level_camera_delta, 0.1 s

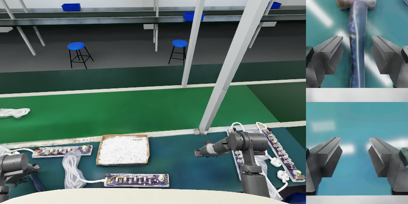R 277 754 363, 0 95 31, 100 1 -1, 38. L -637 820 277, -28 93 23, 64 0 77, 40. Base. Camera 852, 1 70 71, 100 -1 0

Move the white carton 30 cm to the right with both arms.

R467501507501501501499 L500467499500500500501 B500500500
